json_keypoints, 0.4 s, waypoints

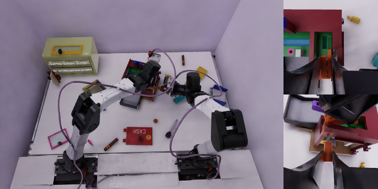R 363 -147 140, 41 85 -33, 88 -27 39, 16. L 425 -84 168, 78 -25 -57, -31 -95 -1, 19. Camera -156 -6 958, 51 -3 -86, -4 -100 1
{"right": {"points": [313.4, -249.0, 179.6, 347.0, -142.2, 132.8, 378.6, -152.1, 146.7]}, "left": {"points": [330.4, -53.9, 235.6, 418.4, -102.9, 167.6, 430.7, -65.7, 167.9]}}

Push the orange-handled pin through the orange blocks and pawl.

{"right": {"points": [314.9, -246.8, 179.6, 355.0, -142.0, 136.0, 372.6, -147.4, 143.8]}, "left": {"points": [330.6, -53.3, 235.5, 416.5, -108.9, 167.3, 433.3, -57.4, 168.0]}}
